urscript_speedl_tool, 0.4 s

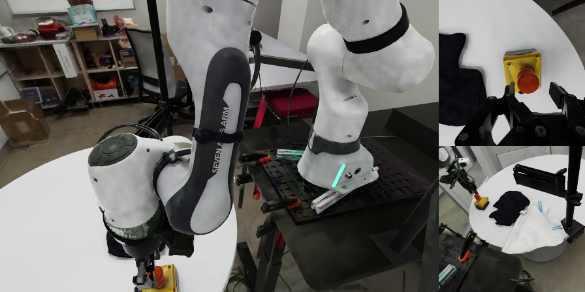R -147 537 264, 0 100 0, 7 0 -100, 53. Camera 659, 0 59 80, 100 0 0

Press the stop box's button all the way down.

speedl(in_tool([0.000, 0.000, 0.001, 0.00, 0.00, 0.00]), a=5)
rq_move(92)
